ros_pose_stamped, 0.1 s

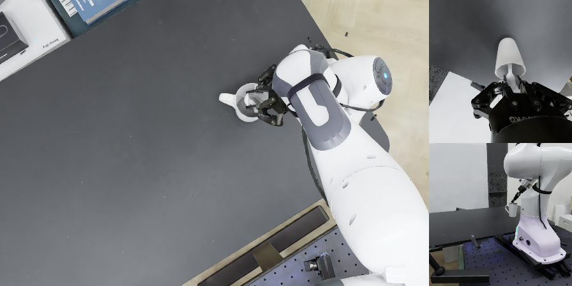R 537 -185 149, 34 49 -81, -82 57 0, 30. Camera 432 -4 1255, 6 -5 -100, -55 -84 1
pose: {position: {x: 0.5366, y: -0.1845, z: 0.1494}, orientation: {x: -0.443, y: 0.841, z: 0.145, w: 0.276}}
gripper: {position: 0.0300}

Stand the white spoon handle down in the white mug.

pose: {position: {x: 0.5366, y: -0.1846, z: 0.1494}, orientation: {x: -0.442, y: 0.842, z: 0.144, w: 0.275}}
gripper: {position: 0.0461}
